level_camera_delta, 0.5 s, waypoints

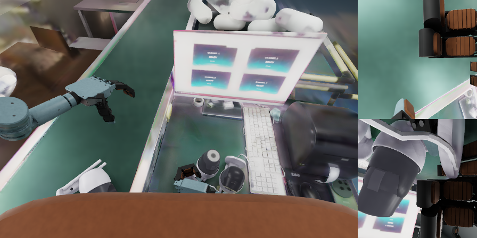R 55 650 243, 35 29 89, 92 7 -39, 9, tips -68 -90 84, -78 -120 115, -53 -125 110, -14 -81 61, 5 -91 52. L -241 474 416, 4 98 -18, 16 17 97, 122, tips -79 55 118, -108 193 102, -82 203 99, -12 82 60, 8 91 51. Base. Camera 689, -1 79 62, 100 1 0

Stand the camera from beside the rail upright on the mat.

R498502503501499498491t499500500i500500500m500499500r500500501l500500501 L500500500500500500501t500500500i500500500m500500500r500500501l500500500 B500500500
